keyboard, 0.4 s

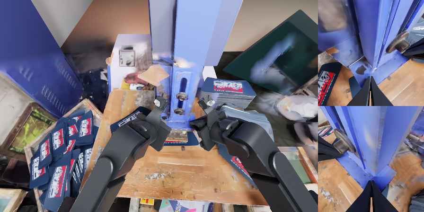R 101 416 225, -52 62 58, 75 2 66, 2. L 9 416 227, 49 62 62, 79 -1 -62, 1. Camera 595, -1 81 58, 100 2 0

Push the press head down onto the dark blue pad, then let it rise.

R> d32 r57 s36 z60 L> a29 r55 s39 k1 j1 z60
